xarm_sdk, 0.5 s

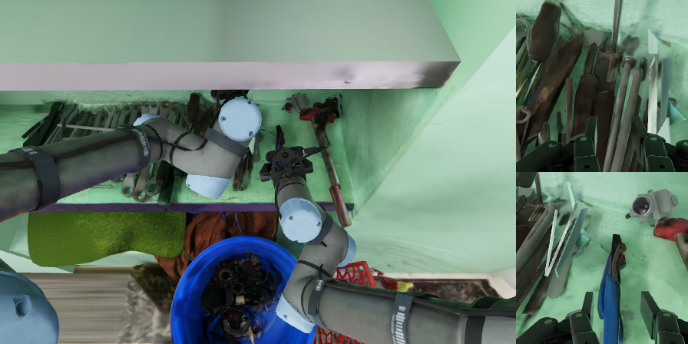R 570 -56 76, 82 6 -57, 17 -97 15, 44. L 640 88 119, 56 15 -81, 26 -97 0, 32. Camera 148 2 756, 48 1 -87, 4 -100 0
right.set_servo_cartesian([569.6, -55.7, 76.3, 165.8, -53.8, 21.6])
right.set_gripper_position(431)
left.set_servo_cartesian([640.4, 88.4, 118.9, -179.7, -35.6, 14.7])
left.set_gripper_position(314)

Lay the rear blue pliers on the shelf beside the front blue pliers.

right.set_servo_cartesian([569.5, -55.4, 76.7, 165.9, -53.8, 21.6])
left.set_servo_cartesian([534.4, 167.4, 78.5, -179.8, -17.5, 19.2])
left.set_gripper_position(309)
